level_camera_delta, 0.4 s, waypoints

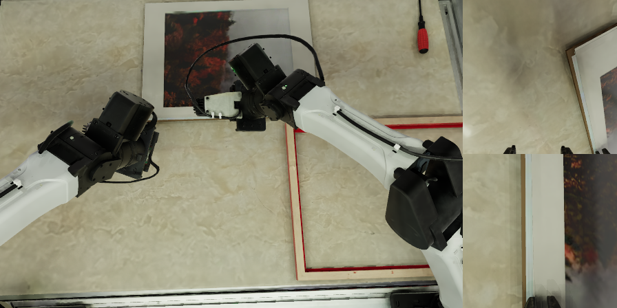R 1 736 286, -44 88 18, -4 -22 97, 10. L -172 691 200, 13 92 36, 30 -38 87, 32. Camera 758, 0 97 25, 100 0 0

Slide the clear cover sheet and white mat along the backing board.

R507494521501501499499 L500500500500500500501
